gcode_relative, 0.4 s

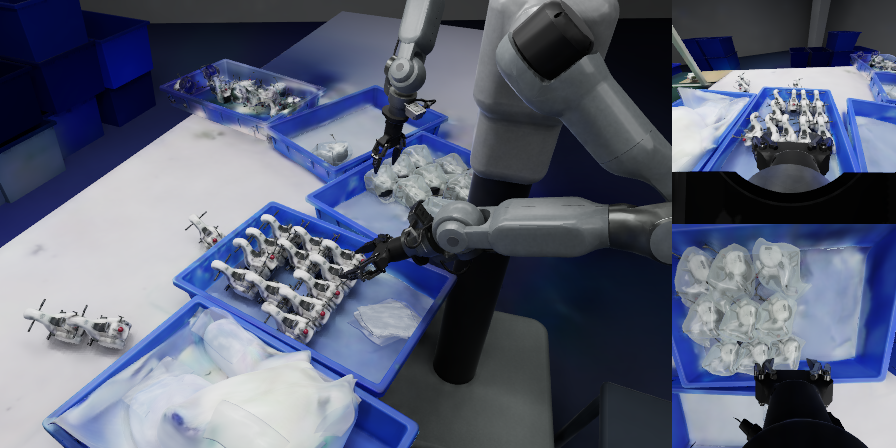R 304 -268 105, 13 -6 -99, 50 86 1, 78. L 286 223 150, 78 -11 -61, -15 -99 -1, 89. Camera 90 1039 923, 21 -76 -62, -96 -28 1

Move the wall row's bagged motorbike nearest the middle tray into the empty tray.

T1 G91 G1 X-1.3 Y0.7 Z-36.5 A0.1 B0.3 C0.8 S77.9
